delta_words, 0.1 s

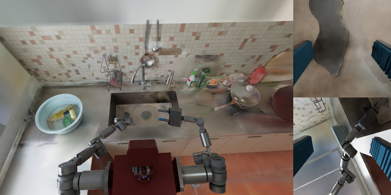R 113 1067 561, -94 21 27, 8 89 -44, 74. L -173 1365 656, 17 89 43, 99 -16 -5, 74. Camera 1413, 1 83 56, 100 -1 0

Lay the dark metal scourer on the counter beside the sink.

R right 0 close 1 L left 7 up 1 near 1 cw 3 tipleft 2 close 1
